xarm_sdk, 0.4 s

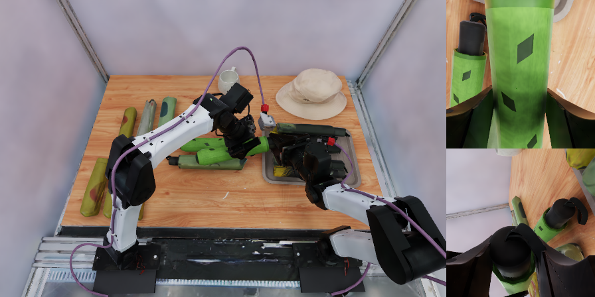R 339 -167 137, 91 29 -30, -28 -10 -95, 41. L 311 -54 137, 5 -51 -86, -98 -19 6, 53. Camera -110 -2 859, 51 1 -86, -1 -100 -2
right.set_servo_cartesian([338.7, -166.5, 137.0, -107.4, -0.7, -72.2])
right.set_gripper_position(396)
left.set_servo_cartesian([310.8, -54.3, 136.7, 176.3, -30.4, -77.4])
left.set_gripper_position(513)

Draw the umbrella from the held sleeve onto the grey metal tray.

right.set_servo_cartesian([364.7, -256.5, 144.4, -105.9, -1.4, -75.2])
right.set_gripper_position(92)
left.set_servo_cartesian([287.1, 37.3, 146.3, 176.2, -28.5, -78.2])
left.set_gripper_position(236)
